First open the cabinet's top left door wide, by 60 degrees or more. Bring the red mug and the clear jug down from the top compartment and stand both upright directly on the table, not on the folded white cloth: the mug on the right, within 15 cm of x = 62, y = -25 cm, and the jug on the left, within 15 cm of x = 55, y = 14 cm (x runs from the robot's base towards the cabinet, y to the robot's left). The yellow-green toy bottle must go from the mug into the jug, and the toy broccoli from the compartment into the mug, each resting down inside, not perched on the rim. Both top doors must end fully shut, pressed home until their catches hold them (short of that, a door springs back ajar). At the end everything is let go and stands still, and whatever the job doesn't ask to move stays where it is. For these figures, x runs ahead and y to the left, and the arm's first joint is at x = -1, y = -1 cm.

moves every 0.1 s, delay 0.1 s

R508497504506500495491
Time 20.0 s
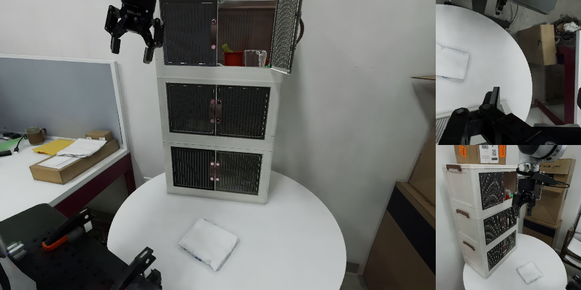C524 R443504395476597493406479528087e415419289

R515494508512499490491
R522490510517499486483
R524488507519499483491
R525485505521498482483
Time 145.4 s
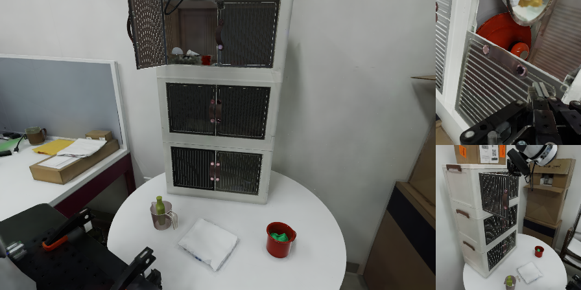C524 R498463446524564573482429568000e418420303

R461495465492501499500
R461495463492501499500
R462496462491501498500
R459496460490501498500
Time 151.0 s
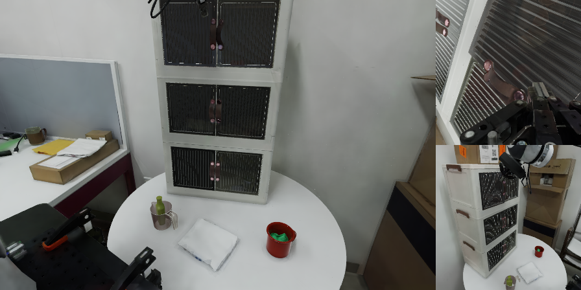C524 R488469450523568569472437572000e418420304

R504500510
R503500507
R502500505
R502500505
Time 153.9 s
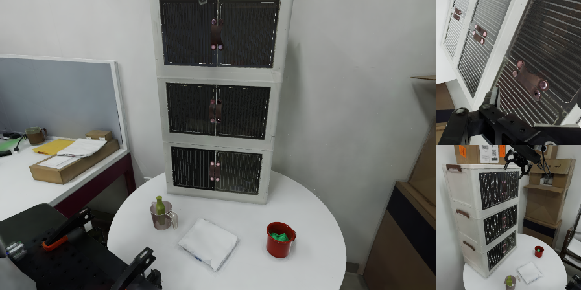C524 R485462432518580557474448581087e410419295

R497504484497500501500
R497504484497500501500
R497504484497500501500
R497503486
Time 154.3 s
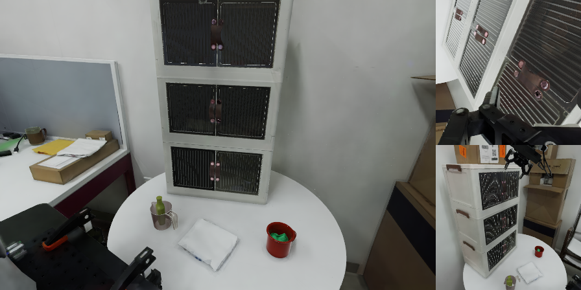C524 R485462431517581556474449582087e409419294

R497502490
R497502494
R499501497
hold
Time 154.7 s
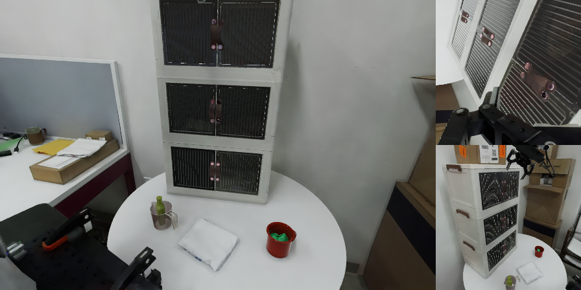C524 R485463428517582554475450583087e408419293

hold
R501500502
R500500503
R500500503
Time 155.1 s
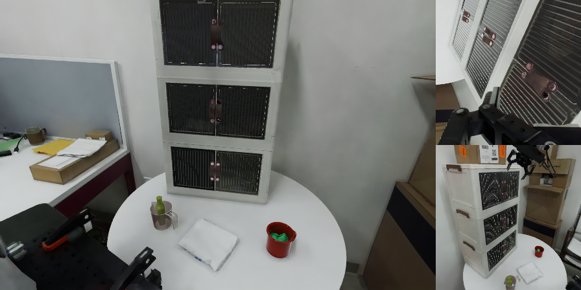C524 R485463427517582554474451583087e407420293

R500500503
R500500503
R500500503
R500500503
R500500503
R500499503
R500499503
R500498502
R500498502
R500498502
R500498502
R500498502
R500499502
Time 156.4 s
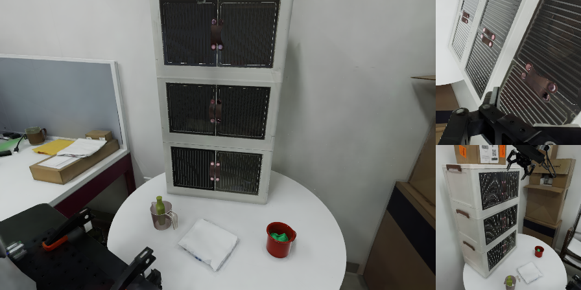C524 R485463428517582554474450583087e407419293

hold
hold
hold
hold
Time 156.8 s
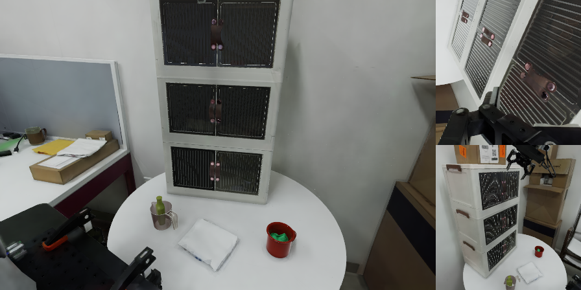C524 R485463428517582555474450583087e408419293

hold
hold
hold
hold
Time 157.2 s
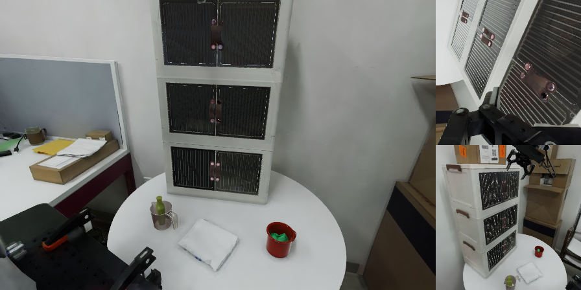C524 R485463428517582555474450583087e408419293

done
